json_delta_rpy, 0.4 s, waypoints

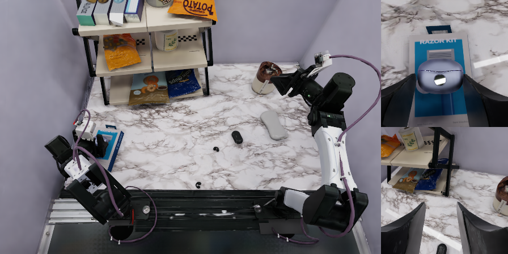R 372 -264 352, 85 52 -1, 50 -82 -27, 44. L 261 426 78, 87 -20 -46, -22 -98 1, 63. Camera -184 54 959, 50 -1 -86, -1 -100 1

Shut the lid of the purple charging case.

{"right": {"position": {"x": 0.0, "y": 0.0, "z": 0.3}}, "left": {"position": {"x": -3.2, "y": -3.2, "z": -21.7}, "rotation": {"roll": -0.3, "pitch": 0.4, "yaw": 0.1}, "grip": 0.21}}
